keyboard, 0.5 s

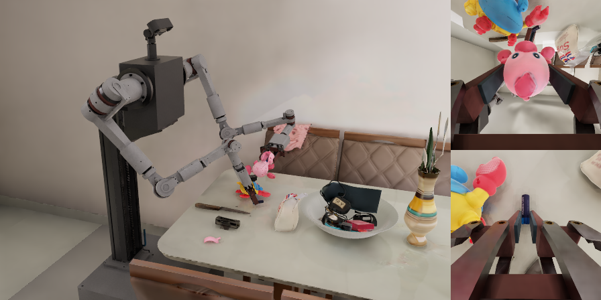R 134 892 1774, 40 91 11, 28 -1 -96, 13. L 201 753 1937, -46 29 -84, 87 0 -49, 64. Camera 926, 0 34 94, 100 0 0

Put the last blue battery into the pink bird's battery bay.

R> d11 r99 w4 k2 q14 j3 x4 L> x42
